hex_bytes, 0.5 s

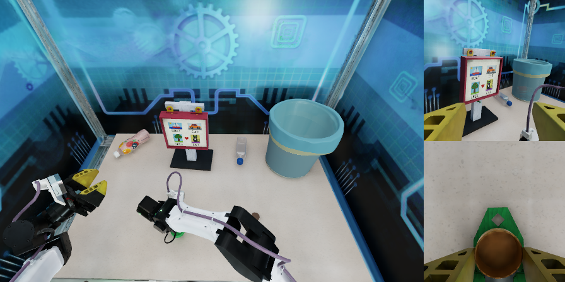R -142 766 328, 1 89 46, 100 0 -2, 38. L -331 488 325, 67 -22 71, 71 -12 -70, 57. Camera 807, -1 72 69, 100 1 0

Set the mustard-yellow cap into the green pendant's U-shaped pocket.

7B581E8857B77E37DBFFF800800800800800800615
